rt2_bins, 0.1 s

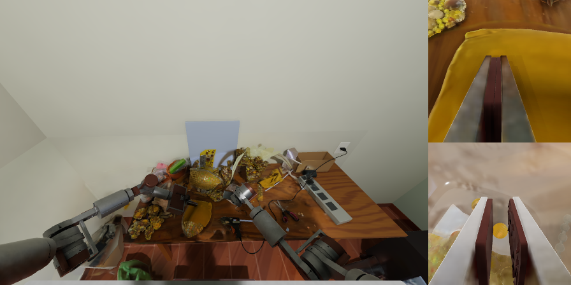R 615 -151 18, 61 -16 -77, -26 -97 0, 9. L 525 115 53, 2 -83 -56, -100 -2 0, 0. Base. Camera 58 1 876, 80 0 -61, 0 -100 0

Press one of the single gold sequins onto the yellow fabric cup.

0 128 128 131 128 128 128 242 128 128 128 128 128 128 255 128 128 128
